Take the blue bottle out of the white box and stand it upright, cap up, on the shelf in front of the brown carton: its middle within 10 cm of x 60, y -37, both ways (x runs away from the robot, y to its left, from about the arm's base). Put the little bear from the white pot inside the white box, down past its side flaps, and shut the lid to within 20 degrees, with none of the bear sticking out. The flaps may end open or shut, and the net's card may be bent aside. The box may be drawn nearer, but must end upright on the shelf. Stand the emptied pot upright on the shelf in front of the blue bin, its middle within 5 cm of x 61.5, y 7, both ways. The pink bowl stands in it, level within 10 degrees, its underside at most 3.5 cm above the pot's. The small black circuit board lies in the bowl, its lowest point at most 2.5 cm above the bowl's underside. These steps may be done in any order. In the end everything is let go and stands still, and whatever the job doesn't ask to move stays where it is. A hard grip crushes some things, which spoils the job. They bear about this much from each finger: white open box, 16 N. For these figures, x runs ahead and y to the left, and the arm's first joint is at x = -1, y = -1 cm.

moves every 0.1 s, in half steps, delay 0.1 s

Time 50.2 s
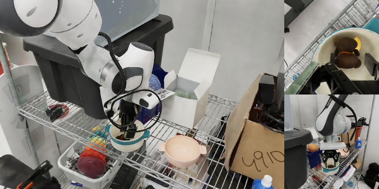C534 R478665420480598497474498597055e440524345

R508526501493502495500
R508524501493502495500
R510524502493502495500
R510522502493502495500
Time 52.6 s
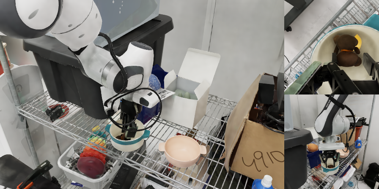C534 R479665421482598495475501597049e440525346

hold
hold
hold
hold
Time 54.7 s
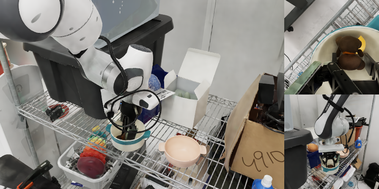C534 R479668420483598493476503597049e440527348

R498508502502500500460
R496506499502500502460
R496500499502500502460
R496498499500500502460
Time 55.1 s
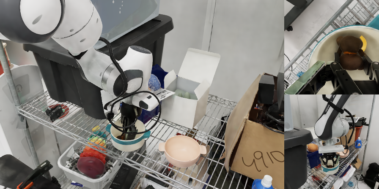C534 R479669420483598494476502597041e440528348

R500500500500500500460
R500500500500500500460
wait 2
R508462499
R514424498
R523388498
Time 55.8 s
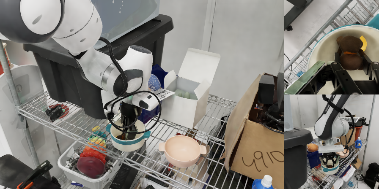C534 R480668421483598494475502597040e440527347

R528360490500502500490
R551352486505514495490
R572356483510522487490
R589370476515532484490
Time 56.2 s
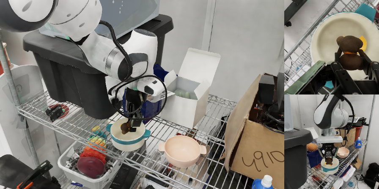C534 R485656424486599497477500597040e439522345

R596382473517536481490
R597394477522540477490
R594400483522540477490
R582412495522538479490
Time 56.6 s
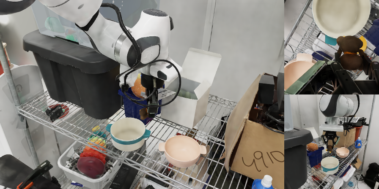C534 R504639424499600509496491599040e439515339

R572422506519536481490
R554438507517530484490
R549448520515528484490
R553454535515530482490
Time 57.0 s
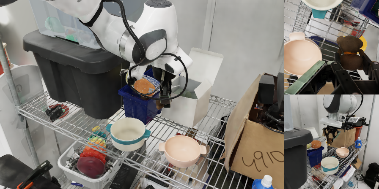C534 R516630427512598518511480597040e438512337

R550460539513526484490
R554470553513526482490
R556480566513528482490e486546548
R559488572511528480490e485558556
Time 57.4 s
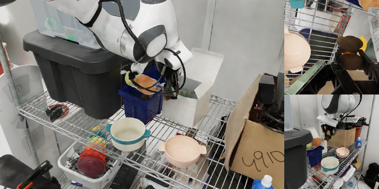C534 R523625433523594523523471593040e436515340

R559492583511528480490
R558496591513528482490
R557498588513526482490
R548498569508520485490
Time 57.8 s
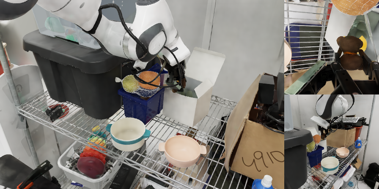C534 R531624444535590525533463587040e435523347

R541500559506516487490
R538498551506516489490
R538492543506514489490
R535490536504514490490
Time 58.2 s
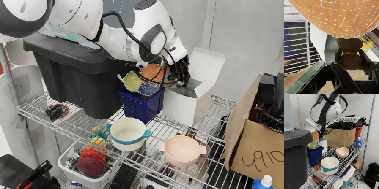C534 R535626454543586527537456582040e435533353

R532488527501512492490
R527486523501510494490
R523484518501508494490
R522482514499508496490
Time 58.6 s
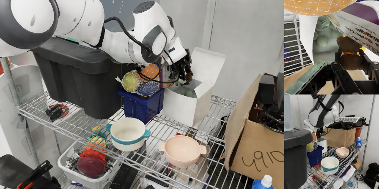C534 R538626458547584527539453579040e435539355

R520482511499510496490
R520482511499510496490
R515484507498508498490
R512484500
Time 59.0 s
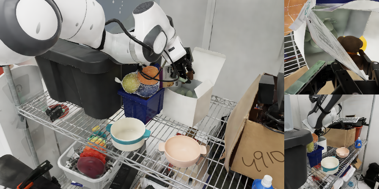C534 R540626462550582527540450577040e436544356

R511484496
R510484491
R510484491
R508482489
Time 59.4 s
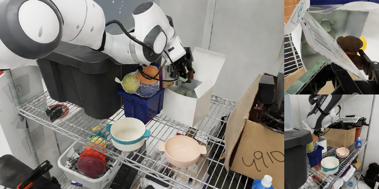C534 R540626462551582527540450577040e436546357

R508484491
R503488494
R501494496
R498498498
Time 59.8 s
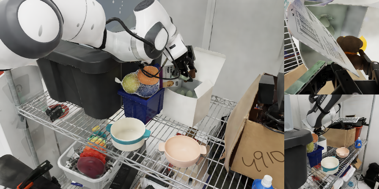C534 R542625462551582525541451577040e436545357

hold
hold
hold
hold
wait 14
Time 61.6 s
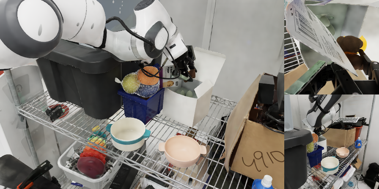C534 R542624461551582524542451577040e436545357

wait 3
R505498497
R509496493
R511494494
R513494492
R514494490
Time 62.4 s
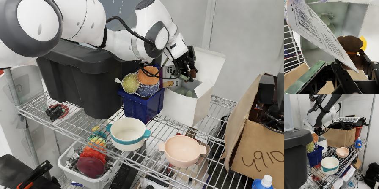C534 R542624460551583524543451576040e436545356

R511496492
R509496495
R504498499
hold
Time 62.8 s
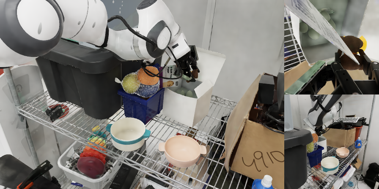C534 R544623459551583524543451576040e437544356

hold
hold
hold
R504498501
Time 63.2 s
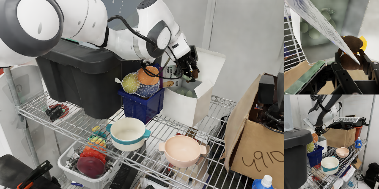C534 R544623459551583524543452576039e437544356

R504498503
hold
hold
hold
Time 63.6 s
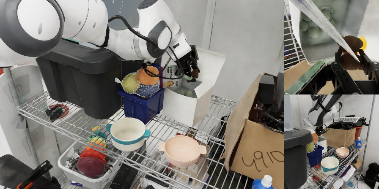C534 R544623459551583524542452577039e437544356

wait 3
R507494493492474501490
R513486484481448503490
R520478475475430502490
R525470470471422501490
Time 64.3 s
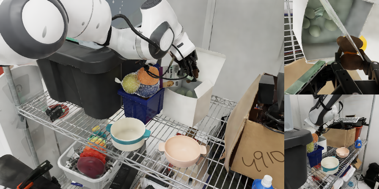C534 R545623459546584528529456585039e440543354

R519472471472418497490
R510480475471416493490
R505490483472414487490
R504500487474414486490
